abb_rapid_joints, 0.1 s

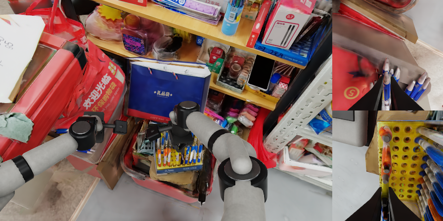R joints -66 18 -85 -53 9 15 -75, 460 -142 52, -34 -1 -94, 93 16 -34, 8. L joints -45 31 -62 -90 -28 48 -63, 508 148 58, 16 8 -98, -99 -1 -16, 10. Camera 101 -82 970, 49 -1 -87, 1 -100 2
T_ROB_R: MoveAbsJ [-65.8,18.2,-85.3,-52.9,9.1,15.3,-74.6], vmax, fine, tool0;
T_ROB_R: g_MoveTo 8.2;
T_ROB_L: MoveAbsJ [-44.6,31.3,-61.6,-90.5,-27.7,47.8,-63.0], vmax, fine, tool0;
T_ROB_L: g_MoveTo 9.6;

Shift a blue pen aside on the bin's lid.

T_ROB_R: g_MoveTo 2.3;
T_ROB_L: MoveAbsJ [-44.4,30.8,-61.6,-89.8,-28.2,48.2,-62.8], vmax, fine, tool0;
T_ROB_L: g_MoveTo 10.1;
